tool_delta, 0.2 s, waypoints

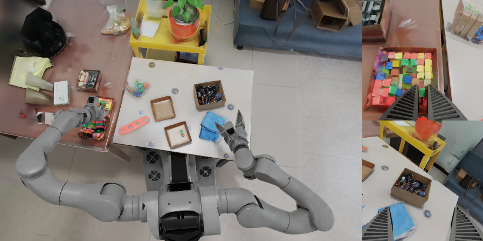R 223 1082 366, -7 61 79, 85 -38 36, 119. L -471 1282 478, 6 91 42, 99 0 -13, 16. Camera 1329, -1 95 31, 100 1 0

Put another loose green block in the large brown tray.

R500500500500500500501 L499499500501500501494
